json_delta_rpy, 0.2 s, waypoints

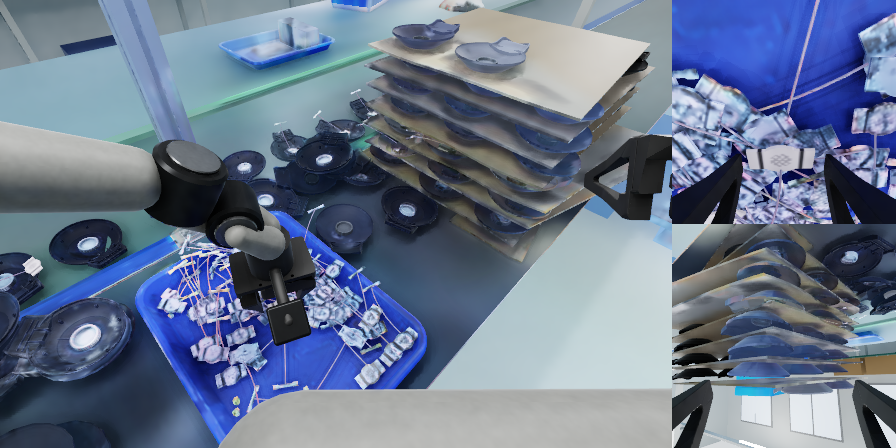R 324 -243 262, 77 4 -63, -3 100 4, 89. L 328 141 35, 1 1 -100, -34 94 0, 52. Base. Camera 64 60 466, 70 -1 -72, 0 -100 0

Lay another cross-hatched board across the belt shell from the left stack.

{"left": {"position": {"x": -0.2, "y": 0.2, "z": -1.8}, "grip": 0.42}, "base": {"forward": -0.1, "left": 0.1, "turn_left": 0.0}}
